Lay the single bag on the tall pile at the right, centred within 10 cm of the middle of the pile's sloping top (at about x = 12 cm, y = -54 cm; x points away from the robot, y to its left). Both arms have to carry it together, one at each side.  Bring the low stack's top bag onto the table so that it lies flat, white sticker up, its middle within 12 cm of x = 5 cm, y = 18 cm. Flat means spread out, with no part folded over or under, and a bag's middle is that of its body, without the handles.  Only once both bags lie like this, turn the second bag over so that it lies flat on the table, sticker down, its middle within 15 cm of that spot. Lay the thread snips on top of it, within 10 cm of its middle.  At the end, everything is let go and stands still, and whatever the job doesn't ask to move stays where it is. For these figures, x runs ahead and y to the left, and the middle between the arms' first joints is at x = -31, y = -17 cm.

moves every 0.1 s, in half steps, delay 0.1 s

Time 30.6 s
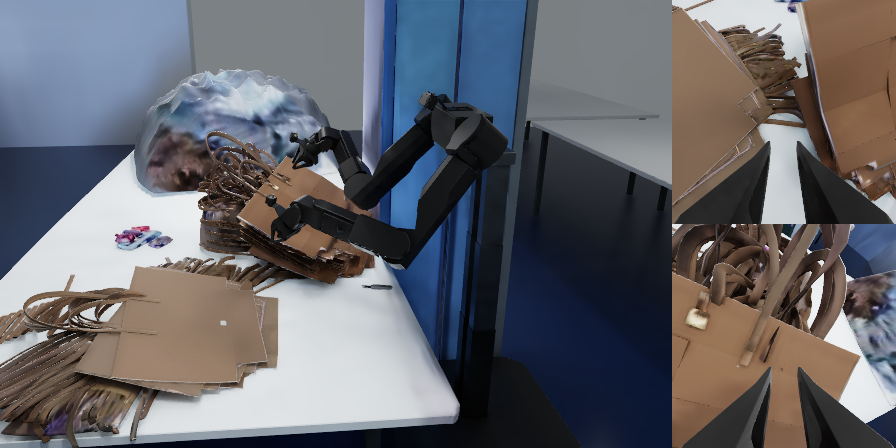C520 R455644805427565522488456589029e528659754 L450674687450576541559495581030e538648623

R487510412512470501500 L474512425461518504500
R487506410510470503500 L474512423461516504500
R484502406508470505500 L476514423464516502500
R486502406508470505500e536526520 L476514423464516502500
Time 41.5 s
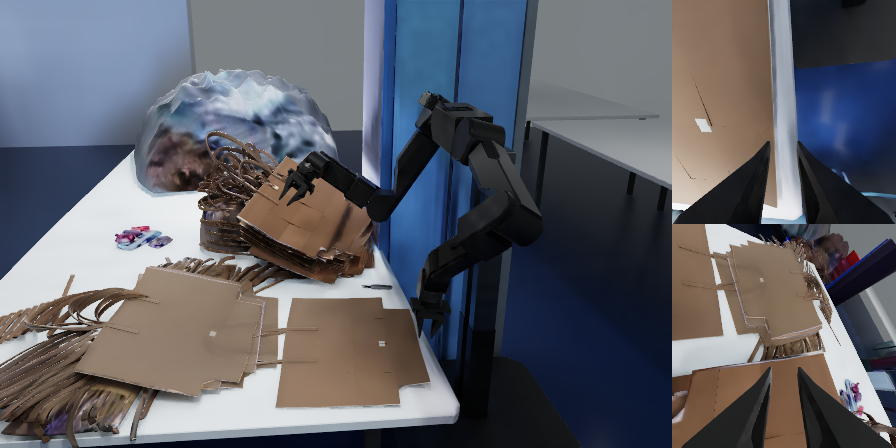C520 R457651712448561440417449522029e535664765 L555711611489599498599511501030e590607569

R535522431495472475500 L371466460488496515500
R524526426502476476500e462470514 L356478453486494515500
R514534427509480475500e452460519 L346484456488492517500
R500548446525482476500 L344484458488492517500
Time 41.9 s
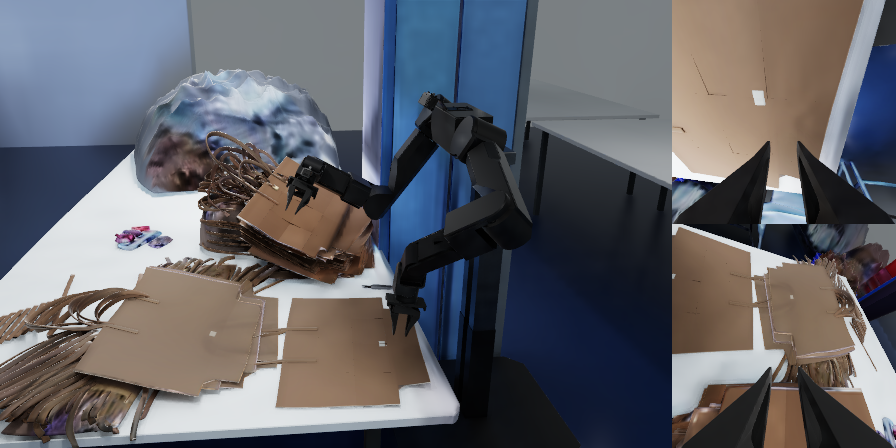C520 R463655697470567432407464506029e529659766 L534706602484598489599517501030e585608571

R482556458533490477500 L350482450486492515500
R482554444533488477500 L348482450486492515500
R485552434531488477500e429424466 L347480448486492515500e433540527
R491556431528488481500e436424461 L348478450486490515500e428536533
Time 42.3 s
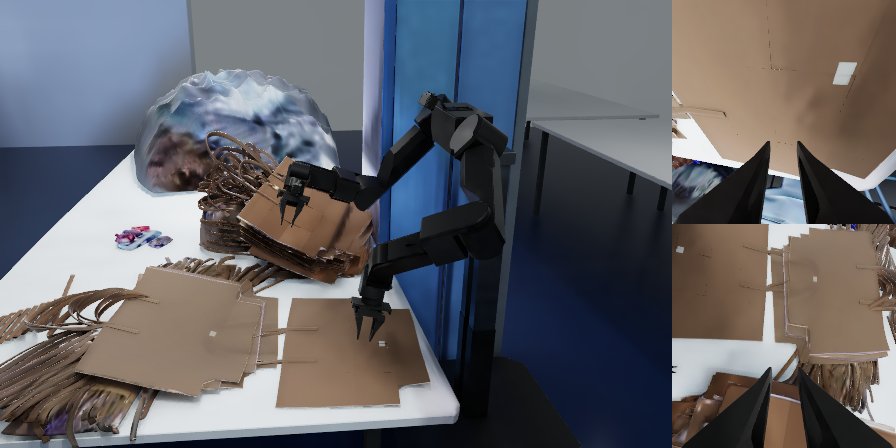C520 R458664690484584448403478495029e517648763 L510705593479595477598522500030e574615575

R491566451530488485500 L352478452488488515500
R502582458513494489500 L360482455491492513500
R517592455501496494500 L370488456491492509500
R527602469490500501500 L390500460491492505500
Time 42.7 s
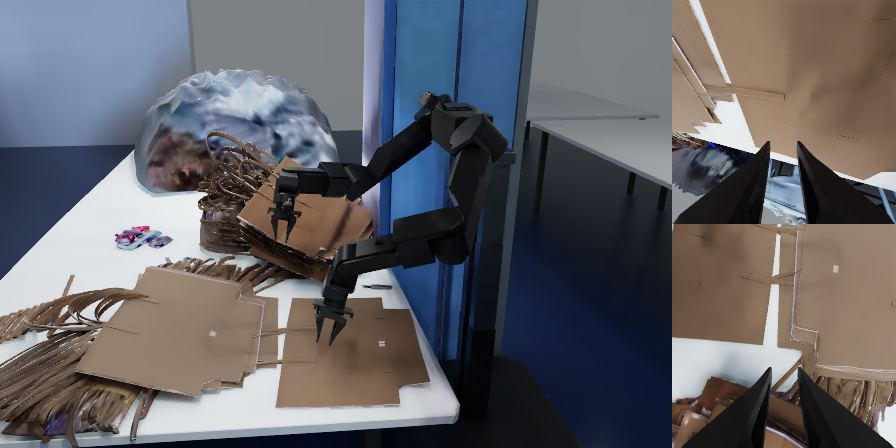C520 R455678681487588454402480490029e512642758 L482703583472591469596529501030e557619583

R535616475483504504500 L399506467493492505500
R542618478481502506500 L421508472498494504500
R536610484481502508500 L434504475
R525590491485502508500 L456500479496494502500
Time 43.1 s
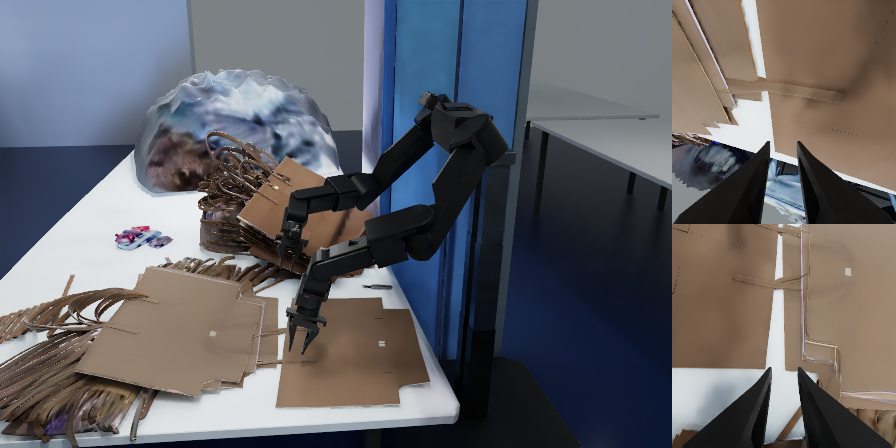C520 R460697676482580443403475496029e517648758 L471707580472591469595530502030e546620590

R525584493489502507500 L465496486496496502500
R521554496 L472492497
R521536506 L476486500
R508512503 L477482504
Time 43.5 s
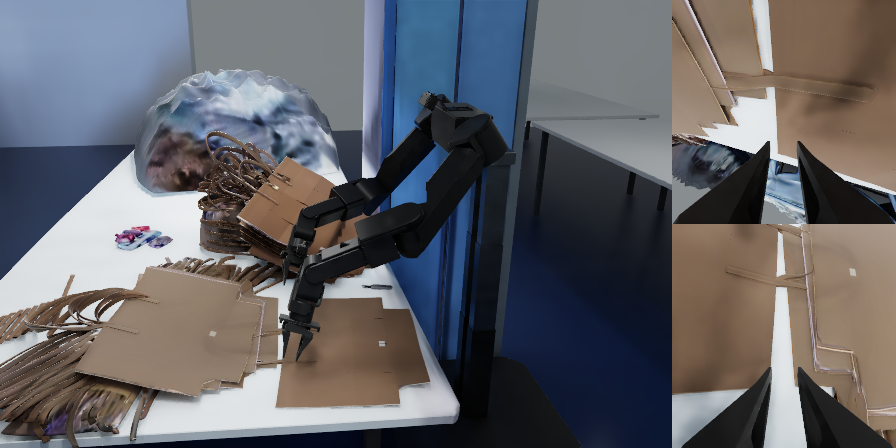C520 R462706674478576439405470498029e520652760 L469708577474591467596529503030e542620593

R506508501 L477482506
R506508501 L477484506
R506510501 L477484506
R504506500 L483488506
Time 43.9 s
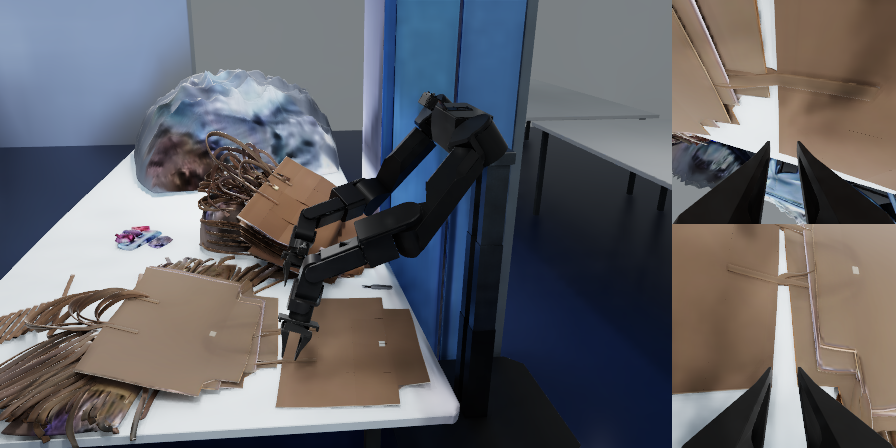C520 R462707674478576439404471498029e520652760 L467707578473590467595530503030e541620593

R504504500 L492494503
L498498502
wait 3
R509514487498500496500 L494514497502500498500
R516528478499500492500 L491528493
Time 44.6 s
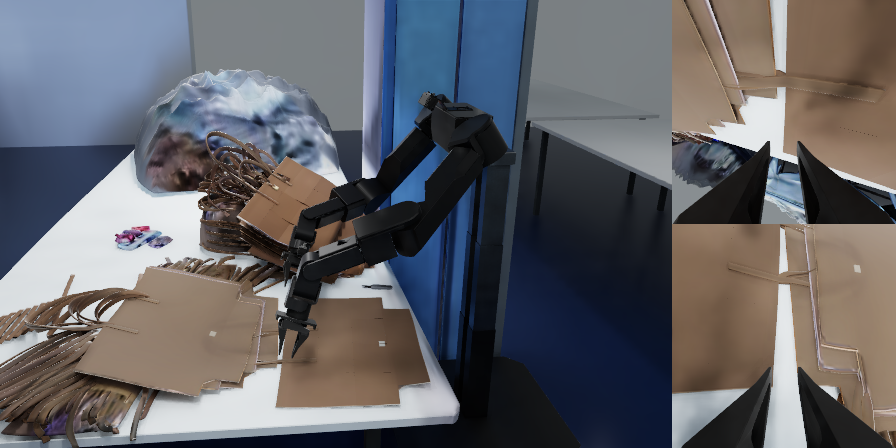C520 R463708675479576439404472498029e520652758 L465708578472591468595531503030e538620596

R517540474501500488500 L493538487499500494500
R516534457501498490500 L498542482499500492500
R506522460 L499530476496496496500
R491506471 L503520474494494497500
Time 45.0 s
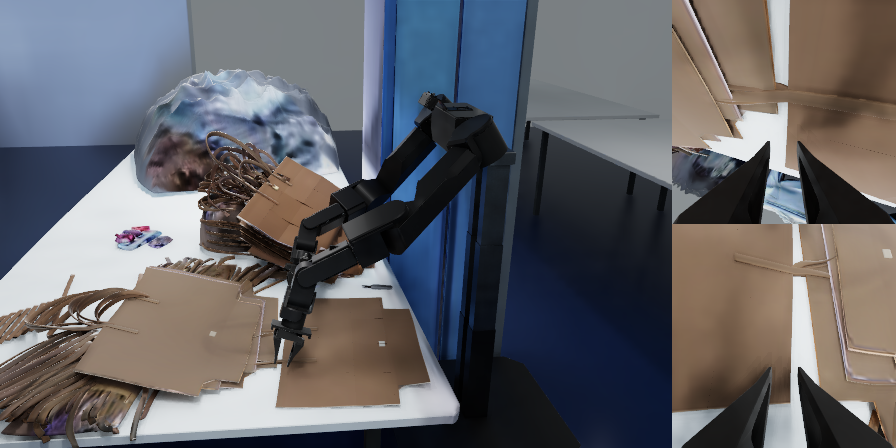C520 R466716670484578439402478498029e519651753 L463715577474591469596528502030e533622603

R490504485 L504514480
R495506487 L505512486
R499504488 L503508494
R499502488 L502508496
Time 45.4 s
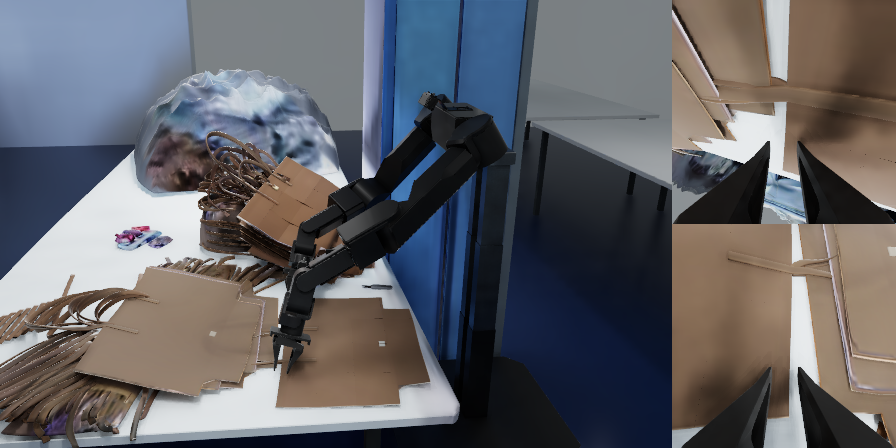C520 R465718669484578439402478498029e518649751 L463717576474591468596528503030e530623607

R499502488 L503510494
R501504488 L504510496
R501502488 L504506496
R501502490 L504504498
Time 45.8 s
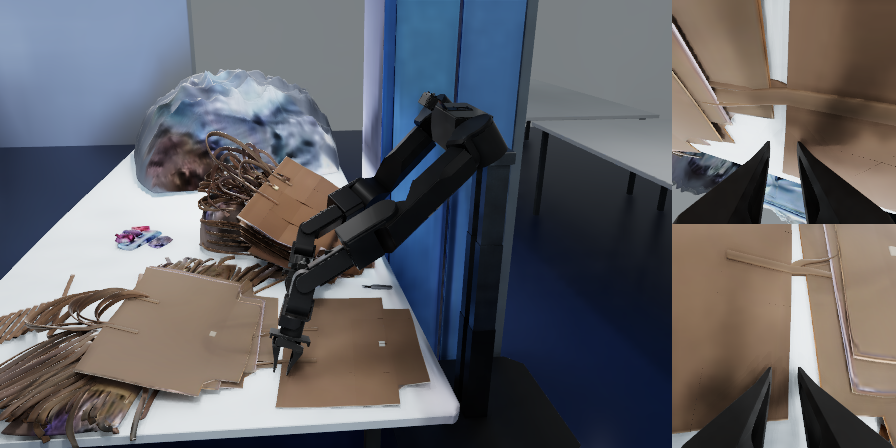C520 R464718669484577439402478498029e518649750 L463718576475591468596528503030e529623608

R503502490 L504504496
R503502490 L504504496
R503500490 L504504496
R501498490 L504504498
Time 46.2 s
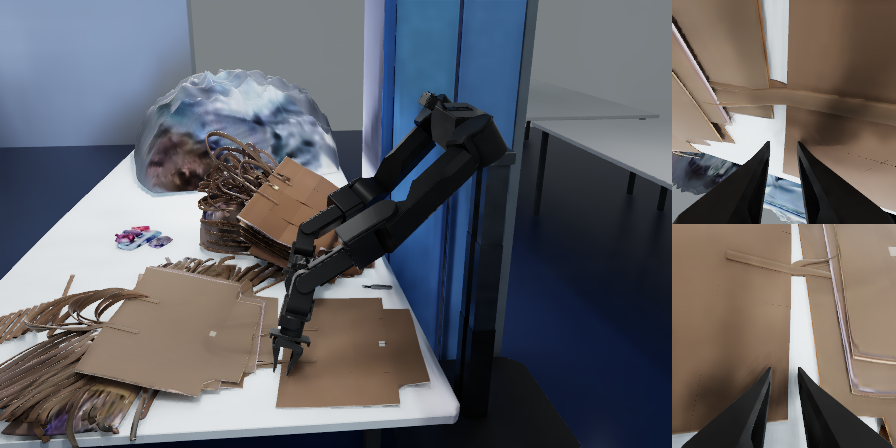C520 R464718669484577439402478498029e518649750 L463718575475591468596528503030e529623608

R501498490 L504504498
R501498490 L504504498
R503500490 L502504498
R503500490
R503500490500500500470 L502500498500500500470
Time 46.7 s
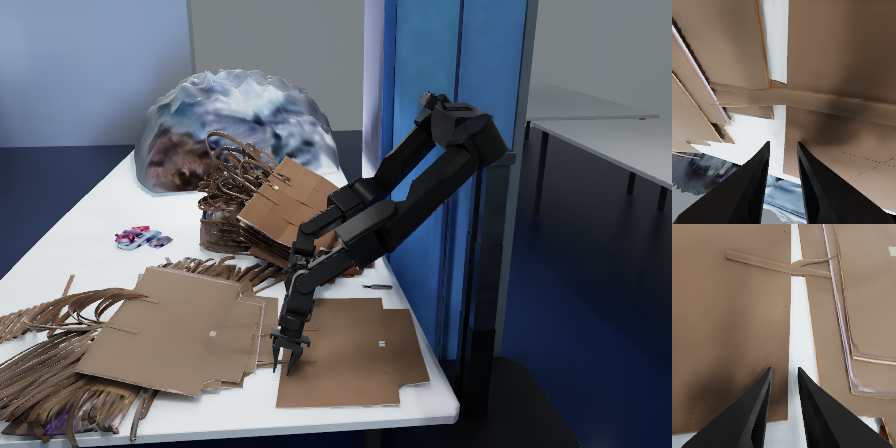C520 R464718669484577439403478498029e518649749 L463718575475591468596528503030e529623608

R503498492500500500470 L502500498500500500470
R502500496500500500485 L498498500502500502484
R502498496500500500492 L498498502502500502488
R502498496500500500492 L498498502502500502488
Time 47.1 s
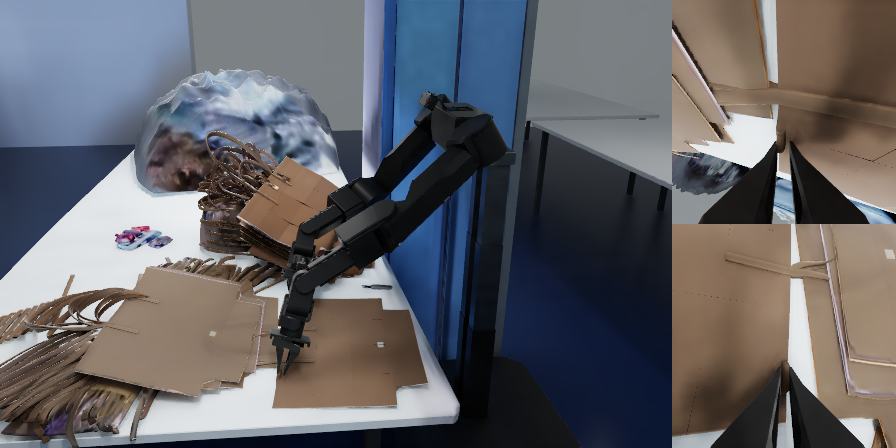C520 R464717668483577439403477499009e518649749 L463718575475591467596527503013e529623609

R502498496500500500492 L498500504502502502488
L495498506
L495500508
L495500508
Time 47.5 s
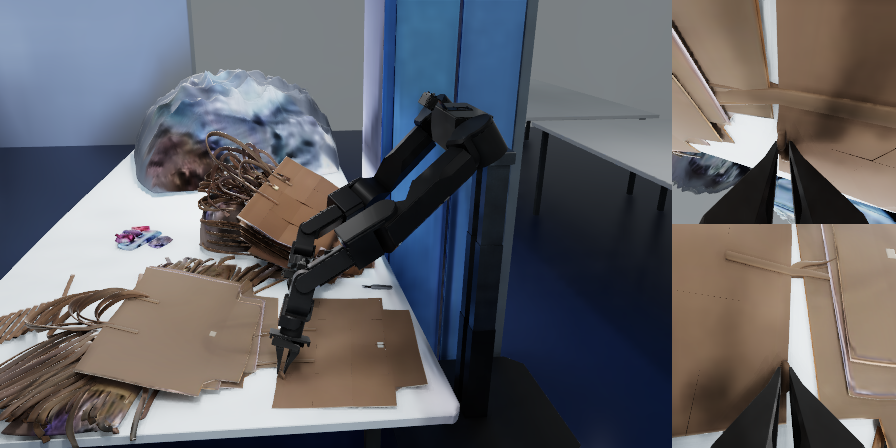C520 R464718668483578439403477499009e518649749 L463718575475591467596527503013e529623609

L495500506
L495500506
L496498504
R502504502
L500500502502500500491
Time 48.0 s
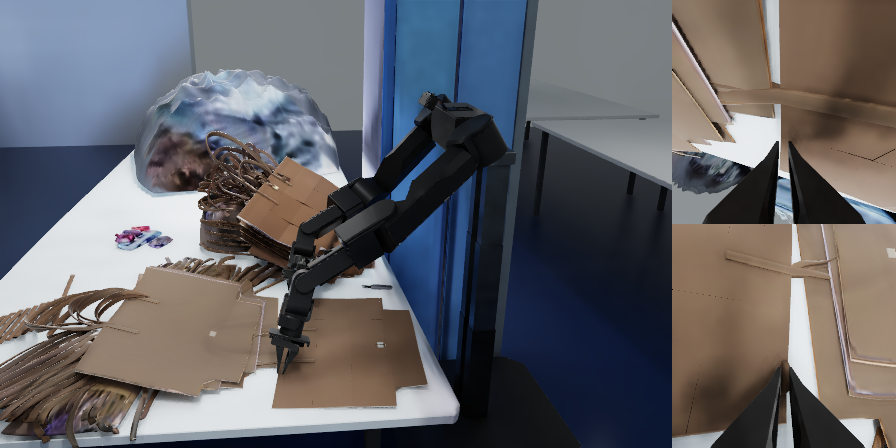C520 R464718668483578440403477499009e518649749 L462717575474591467596528503008e529623609

L502502504502500500494
L500500502500500500494
L502502504500500500494
L502502504
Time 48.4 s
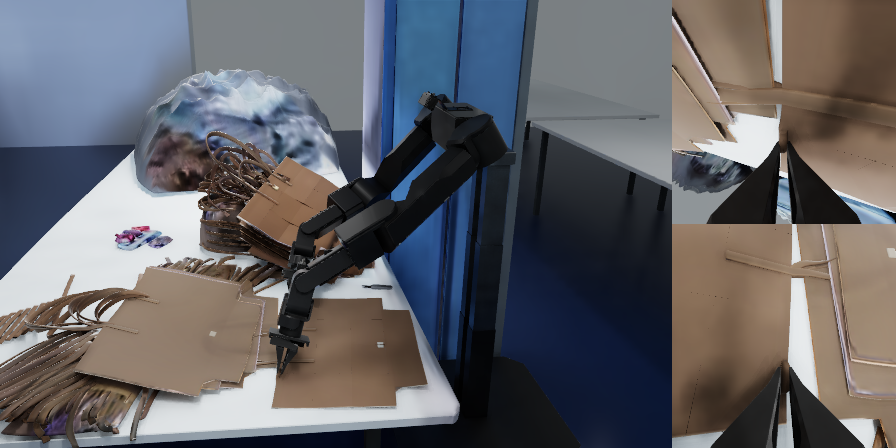C520 R464718668483578440403477499009e518649749 L462717575474591467596528502008e529623608

hold
L502504500
L502504500
L502504500
L504502496
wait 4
L504498502500500498508
L506492505
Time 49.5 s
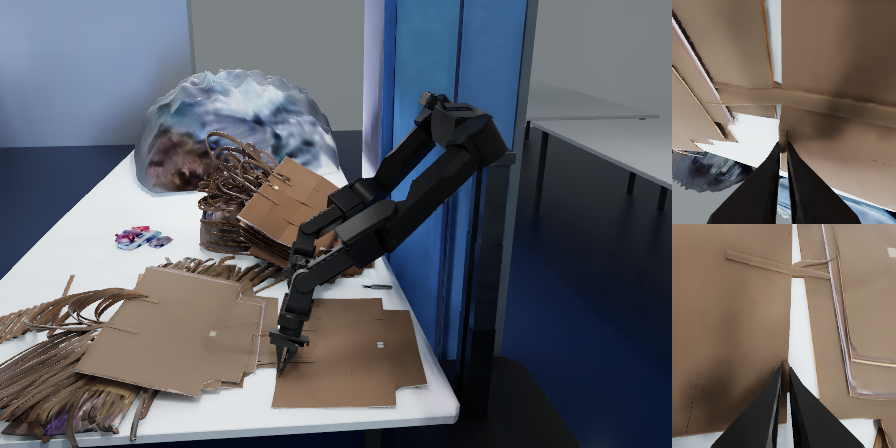C520 R464718668483578440403477499009e518649749 L462717576474591466596528502008e530623607

L505478509502502500515
L507466513504500502514
L506458519504502502518
L501450524504504504511
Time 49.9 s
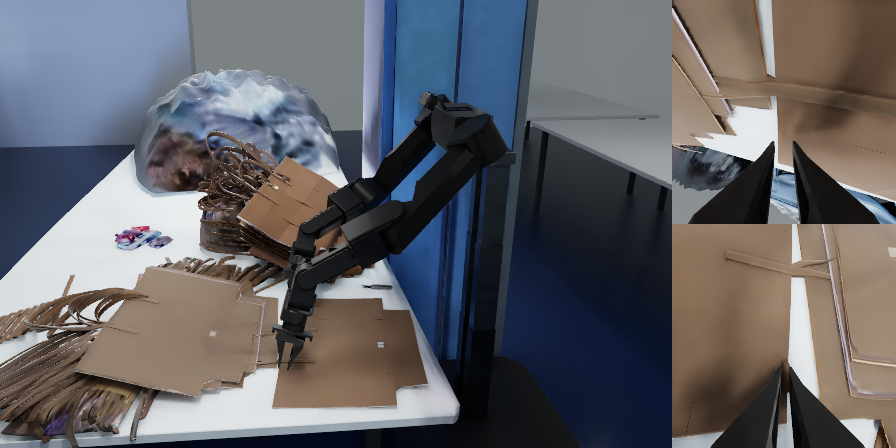C520 R464718668483578440403477499009e518649749 L466713576476591466596526503024e534621601

L493456525504504504506
L494466521504504504500
L495480512
L494488503
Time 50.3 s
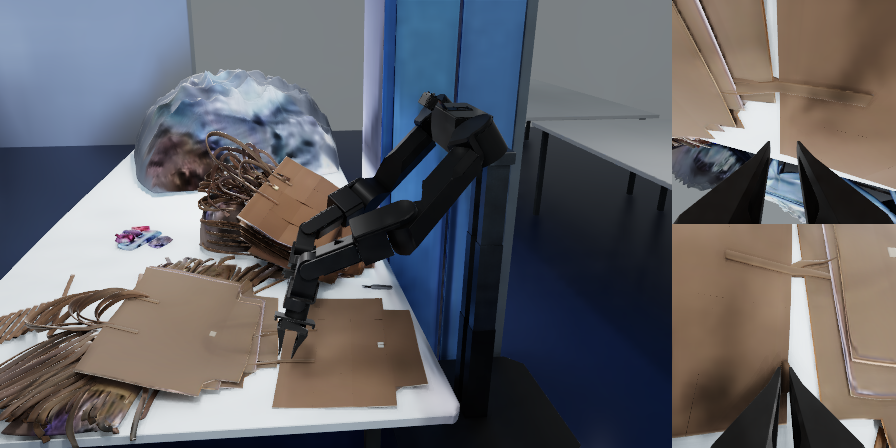C520 R464718668483578440403477499009e518649749 L466707580474591467596528501030e539619595

L498494496
L498494496
L498494496
L498494496
L498494496
L498496498
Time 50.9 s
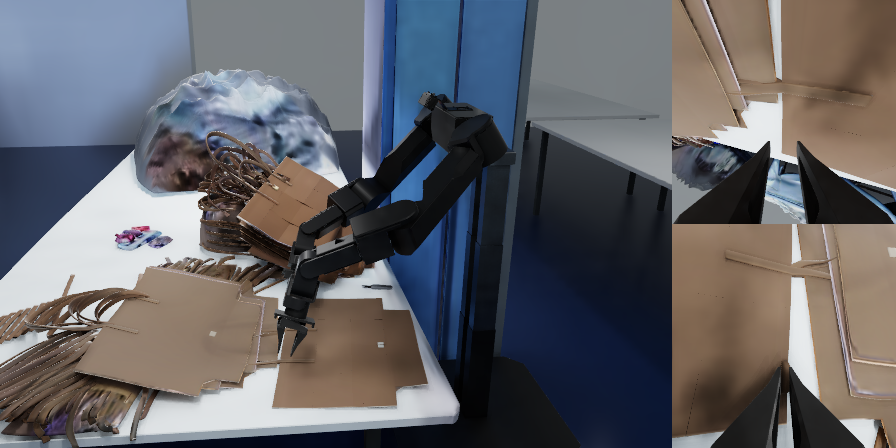C520 R464718668483578440403477499009e518649749 L466706579474591467596528501030e539619595

L496496502
L496498502
L496498502
L498496500
L498498502
L498498502
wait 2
L493512493
L487526487
L495540469494498495500
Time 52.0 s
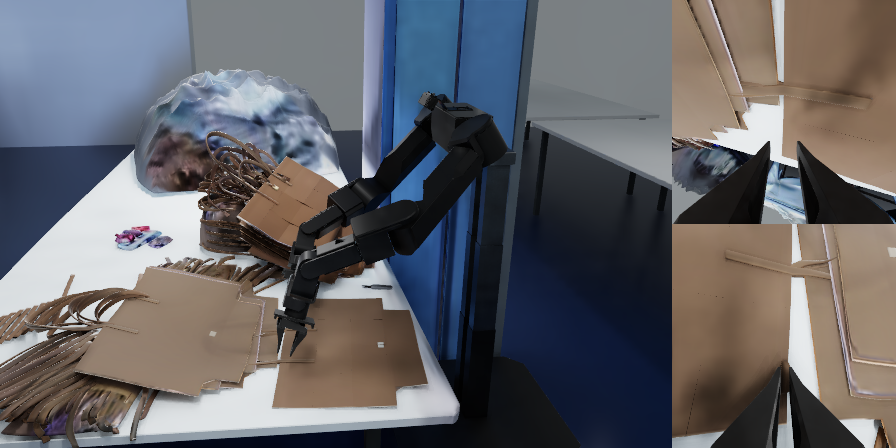C520 R464718668483578440403477499009e518649749 L465709578473591469596529502030e537620597

L494546479494500495500
L490532483494500497500
L494518481
L496508479494498497500
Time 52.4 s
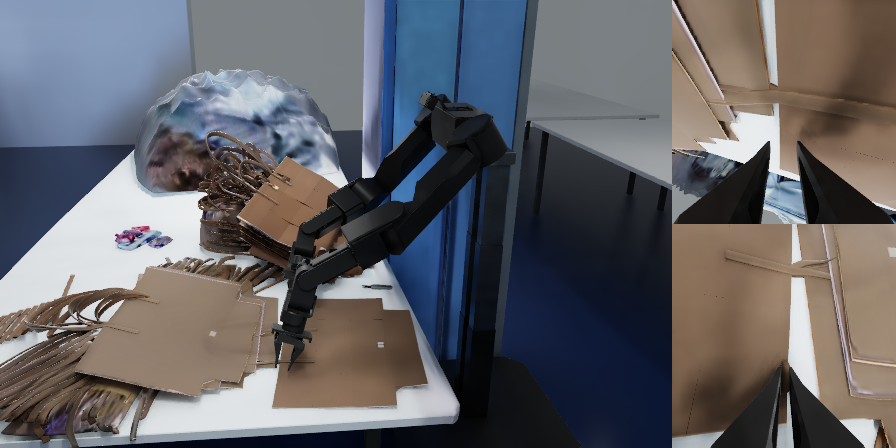C520 R464718668483578440403477499009e518649749 L464717576474592469596528502030e532622604

L493504485
L493502491
L494504495
L496504496
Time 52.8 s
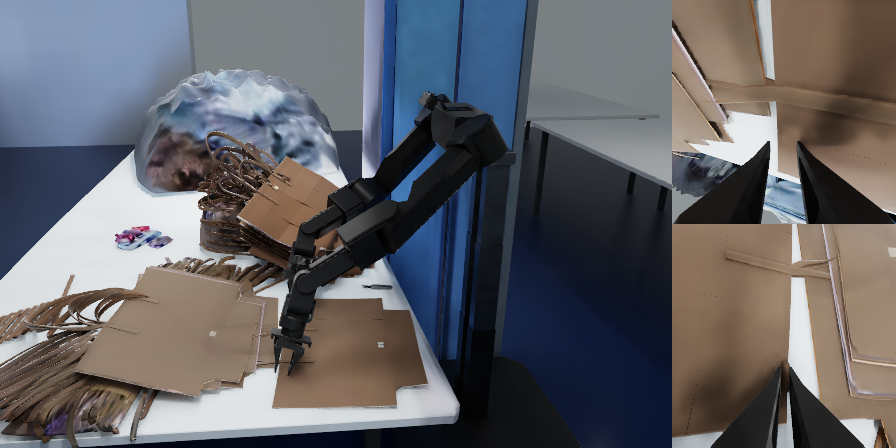C520 R464718668483578440403477499009e518649749 L464718575474592469596528503030e530623607

L498504498
hold
hold
hold
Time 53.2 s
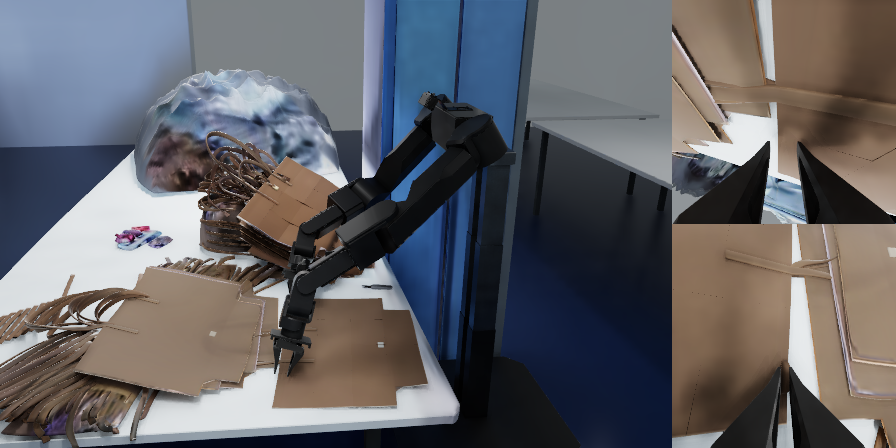C520 R464718668483578440403477499009e518649749 L464718575474592469596528503030e529623608

hold
L498500498496502500470
L498500500496502500470
L498500502498502500485
L498500500498502500493
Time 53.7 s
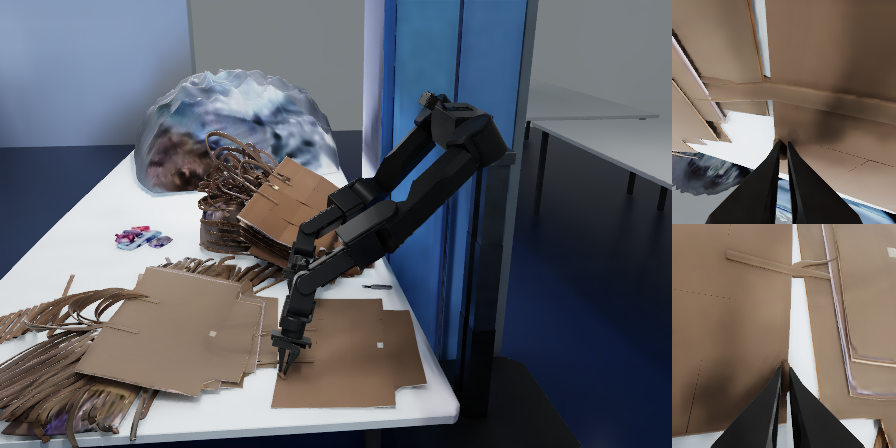C520 R464718668483578440403477499009e518649749 L464718574475591468596527503009e529623608

L498500500498502500493
L498500500498502500493
R498488500 L496490498
R496478498500500504492 L494478497498502502493
R492454495499500510492 L485452505499504506493
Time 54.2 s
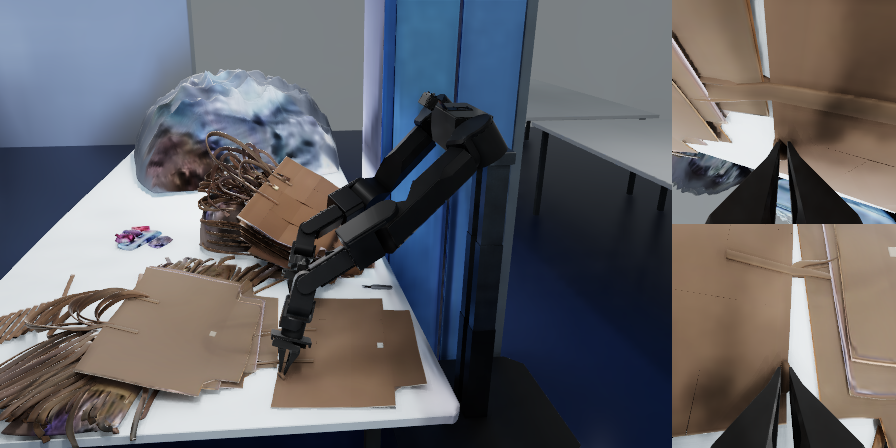C520 R464716668482579442403476498009e519650750 L464717575475591466596527501009e531622604

R489432491495500514492 L480430502501504510493
R481404488492500519492 L472404499503504514493
R475390487494500521492 L468390501500504516493
R471378489494500523492 L464378502500504522493
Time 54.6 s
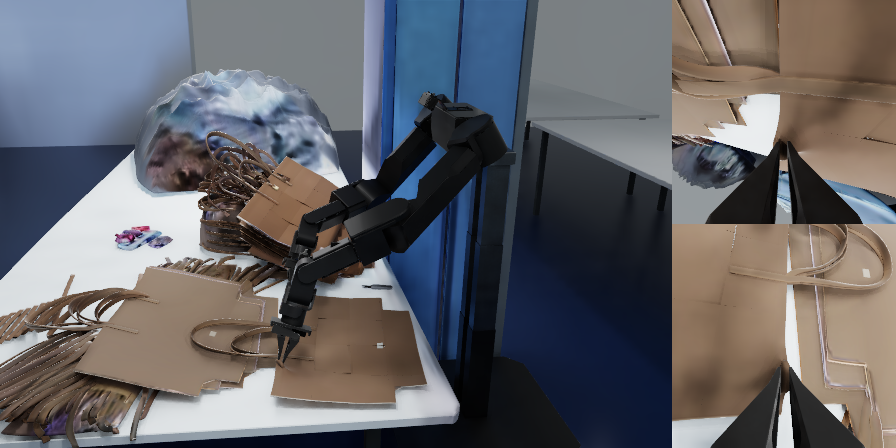C520 R462701666474576441406466498009e520652754 L462701574469589466594533500008e538616594

R468374495495502526492 L466374502501504524493
R468364495495500530492 L470366501501504526493
R469356493493498529492e476474522 L470358497501502530493
R467346492495498532492e466462519 L470352499500502534493
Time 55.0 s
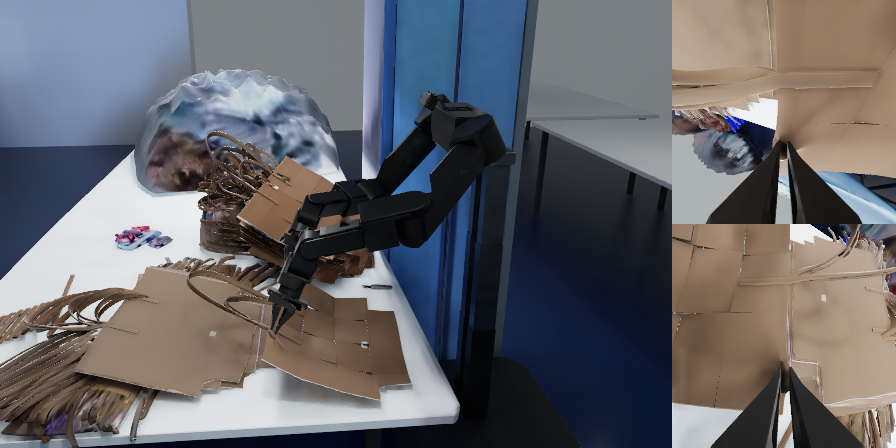C520 R459683665464572440411455499009e519650756 L458682573457583466589546499008e546609586

R462340494496498536492 L470348501500502536493
R471342487494496534492 L471348505502502536494
R473346489495496532492 L474350503502502536494
R473344489497496532492 L474348503500502536494e534480479
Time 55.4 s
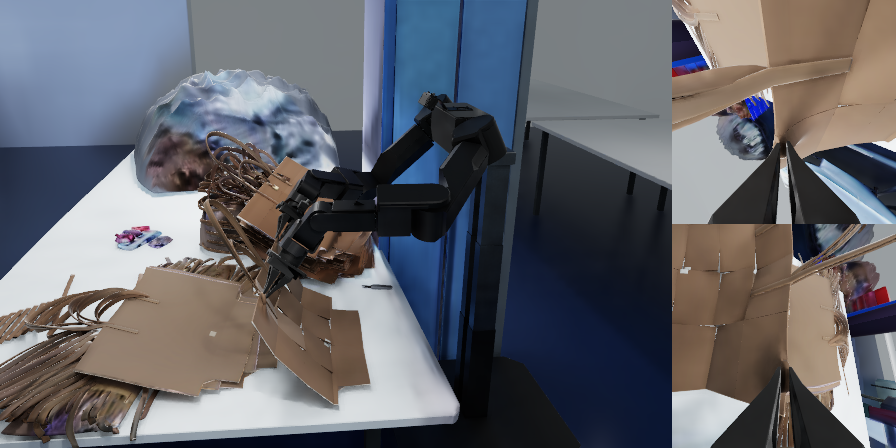C520 R453653664449562440424436498009e512641758 L454653572438570465575566500007e556603578

R473342491497496532492 L474344503500502536495e530482483
R477344490495496532492 L473344505502502538495
R479348488495496532492 L478344500500500536495
R489370491495496528492 L490364501499500530495
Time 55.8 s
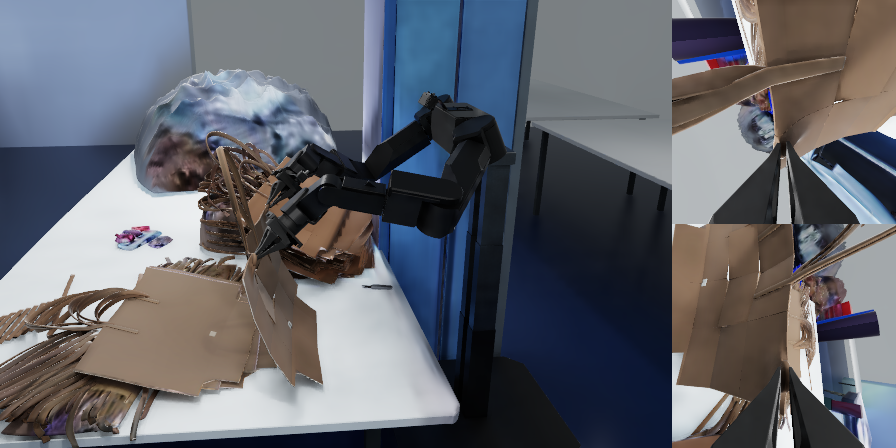C520 R448627663440551438437423497009e506632757 L450627571424555465559581500003e561599575

R497390494498498524492 L500386502499500528495
R517440496497500514492 L526444499501500514500
R533466495495498506492e499496510 L545490495
R557502494494496499492e511522513 L563528494498498496500
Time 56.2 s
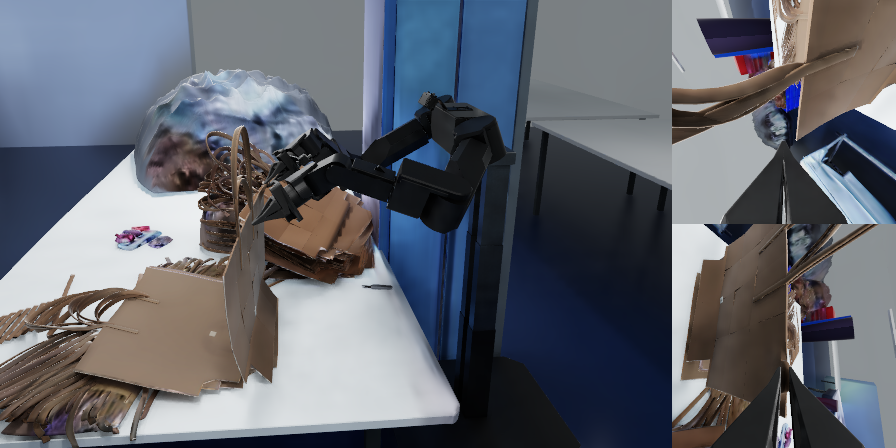C520 R450619663437548439441419497009e505630757 L453615571419547465550587501000e567597573

R569534495496494496492 L574566500499498488500
R576564502497494488492 L584580503497500486500
R578566502499496488492 L586574505499500486500
R586558503497496488492 L596578504500500484500
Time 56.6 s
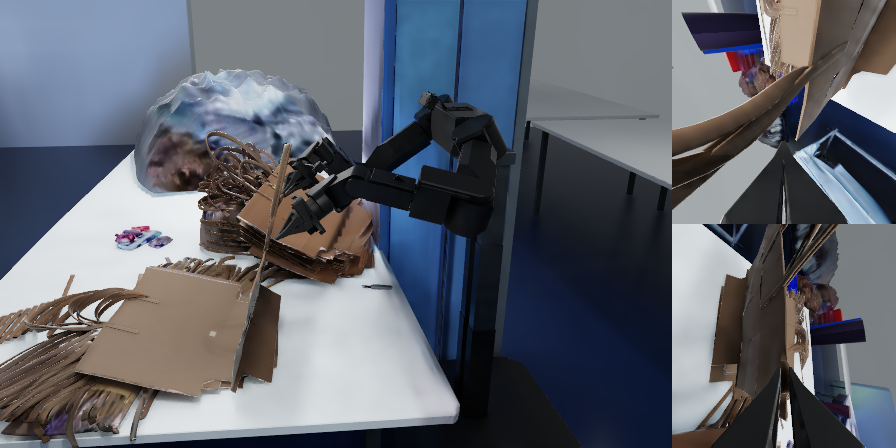C520 R463632663443554438435424495009e511639758 L468629571424553463557582503000e579597570

R595556500495496485492 L598580504500500484500
R599562500495496485492 L606588507498500480500
R600570500498494484492 L606590507498500478500
R602572503498494484492e554556520 L609598511500500476500
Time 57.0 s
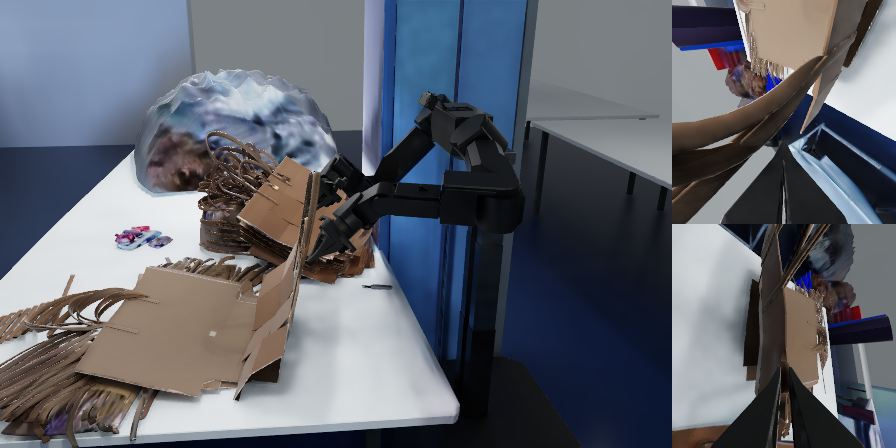C520 R482648663451560437426433494009e521653760 L487643571429560462563577504000e591593568

R598568502498496484492 L612598510500500476500
R600570504500494484492 L614598510500502476500
R602572503498494482492 L614598510500500476500
R600574506500496482492 L616598510501500474500
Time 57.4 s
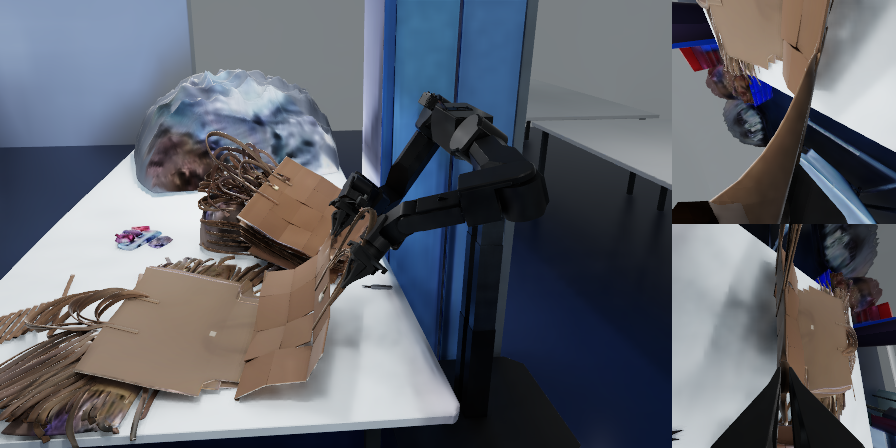C520 R501664664461567437417444492009e534664763 L507660572438568461572569506000e598586568

R600574504500496482492 L613598512503502474500
R602574505500496480492 L614596508501500474500
R604576505500496478492 L614594504501500474500
R600578506500496478492 L612594508503500472500
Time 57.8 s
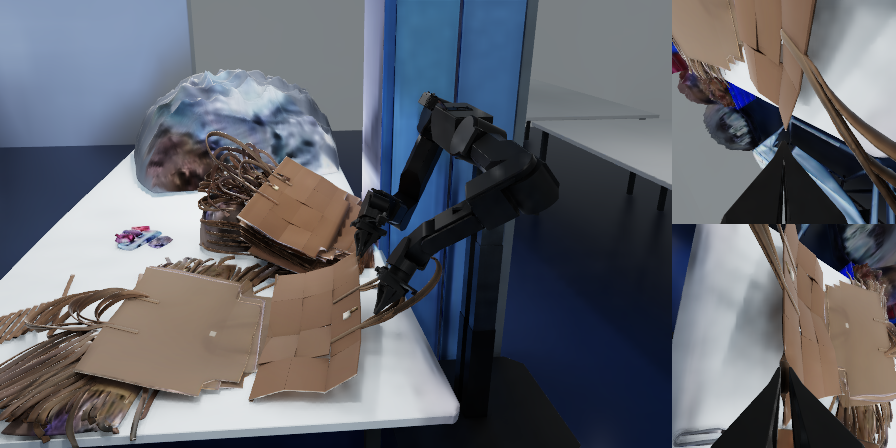C520 R520681665472572437410458492009e549672767 L526679574449577462581558508000e598584568

R596578506500496478492 L608592503501500472500
R586578507502498478492 L594588502500500476500
R580584508504498478492 L588590503501500474500
R569584509506498479492 L576590502500500476500
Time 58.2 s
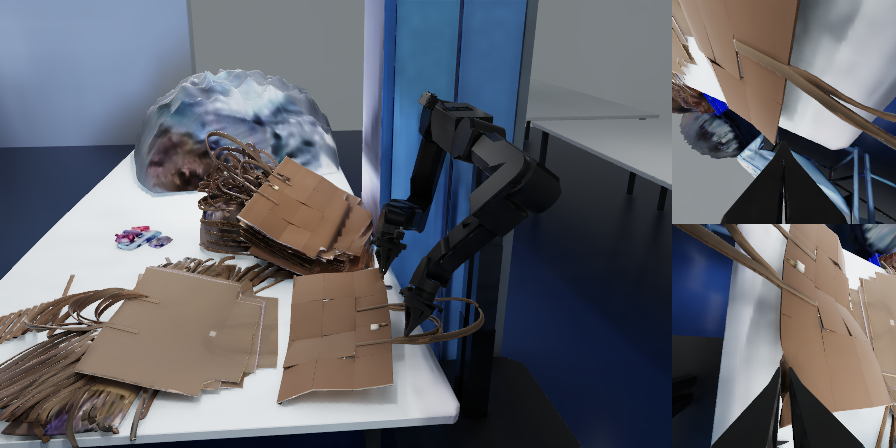C520 R536694665483574435405471491009e561676770 L544694574461584462589545508000e596588568

R563588513506498477492 L568586505502500476500
R553580510506498479492 L560580500500500478500
R547578513508498481492 L551572497500498482500e504554504
R537566510506498485492 L540562500500500484500e506550505
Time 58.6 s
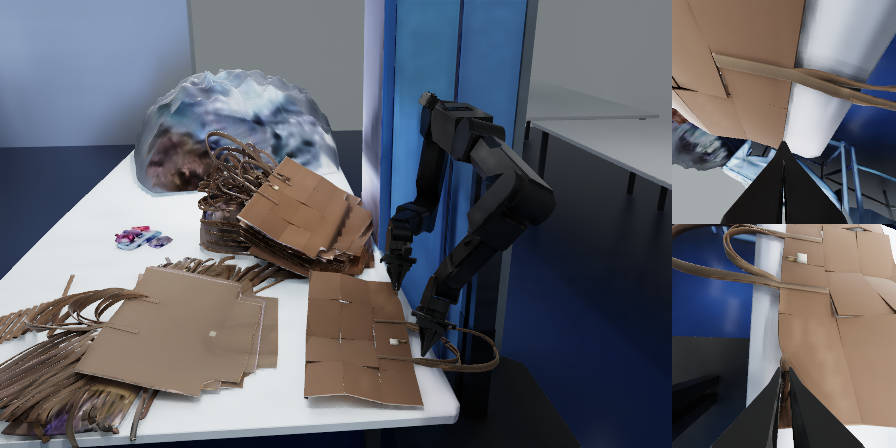C520 R545707666493577437402484491009e568678771 L556709575474589464594532509000e595596568

R531560511505498486492 L522548498501498490500
R525548511507498491492 L503528494
R523538510507498493492 L507522493498500496500
R521526508505498494492 L504514496
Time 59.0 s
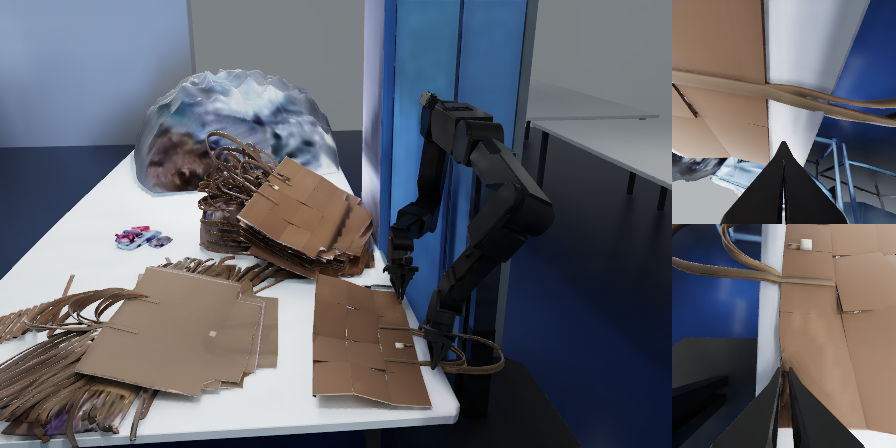C520 R548713666497578437401489491009e569678772 L559715575478591464596527510000e595602568

R517522508504498496492 L500508498
R515518508504496496522 L500504498500500500530
R515518508504496496522 L500504500500500500530
R509514507504500498516 L500504500500500500523
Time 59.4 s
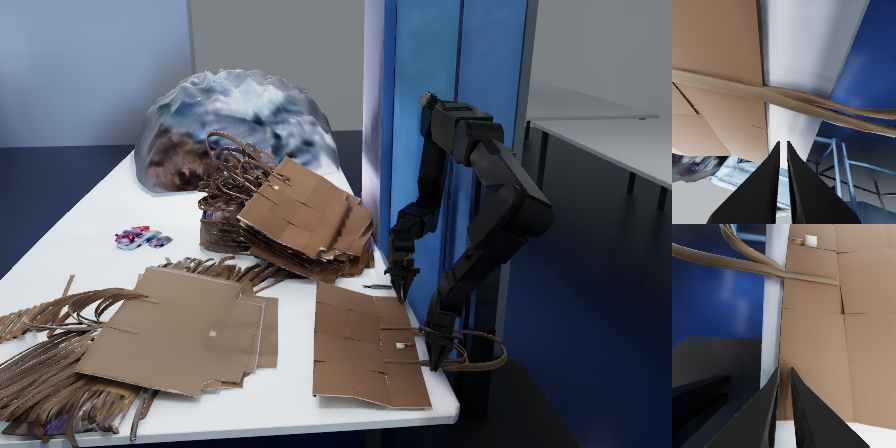C520 R550715667499578438401490489028e570678772 L559716575479591464596526510026e595603569

R501510508 L498504500500500500505
R501506506
R500504504
hold
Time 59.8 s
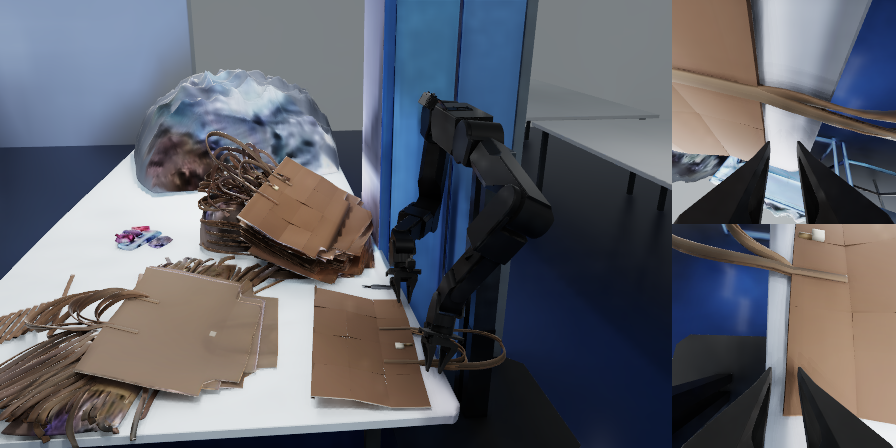C520 R550716667499579438401491489029e570678772 L559717575479591464596526510030e595603569

hold
hold
hold
hold
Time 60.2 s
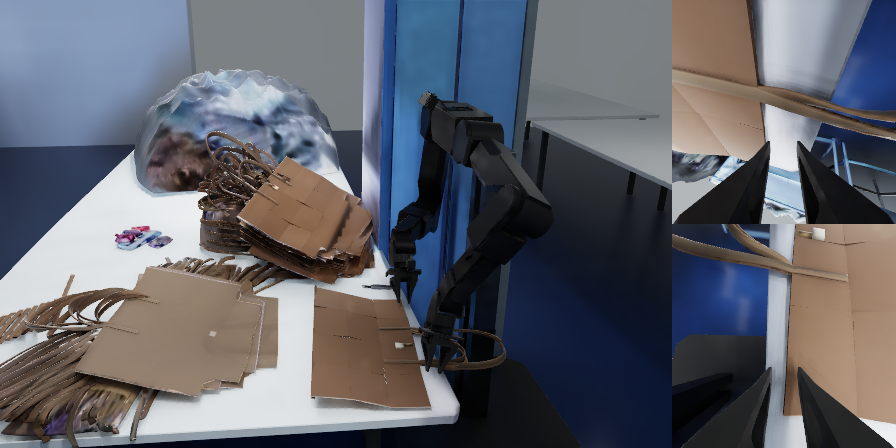C520 R550716667499579438401491489029e570678772 L559717575479591464596526510030e595603569

hold
R496502502500504502500 L483498490500504498500
R490504501500506504500 L466494480500506496500
R494504501500506504500 L451490473500504500500
R494502499500506504500 L447490472500504502500
R498502498 L466496480
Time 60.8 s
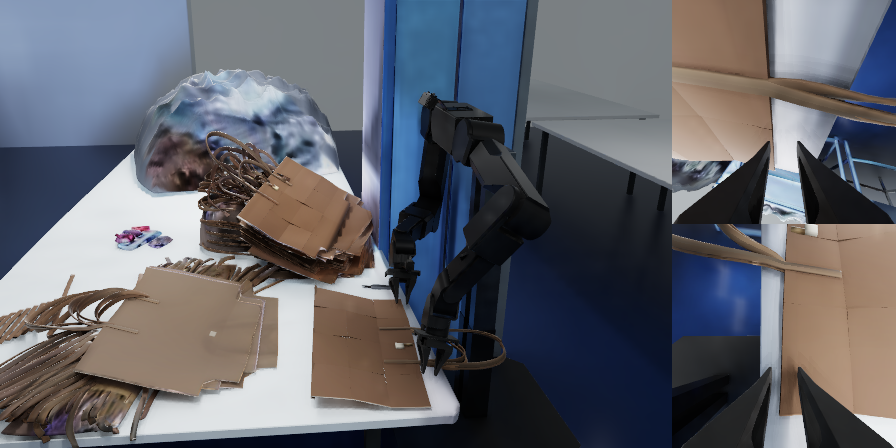C520 R549717668494579439401488494029e571678772 L555717572482592466598521505030e594603569

R501500494 L479500490
R499502494 L488504497
R501504494 L490506499
R501504494 L492506499
